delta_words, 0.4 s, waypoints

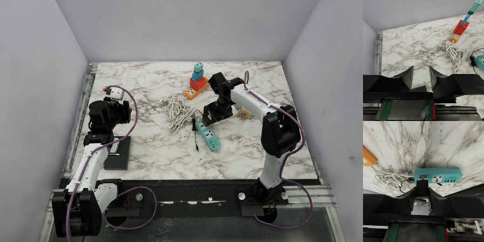R 125 861 494, -13 99 6, 44 11 -89, 36. L -241 777 504, 21 34 92, 97 0 -22, 45. Camera 960, 0 87 49, 100 0 0

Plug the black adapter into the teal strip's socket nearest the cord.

R right 1 down 11 cw 1 close 36 L right 0 tipaway 0 open 1
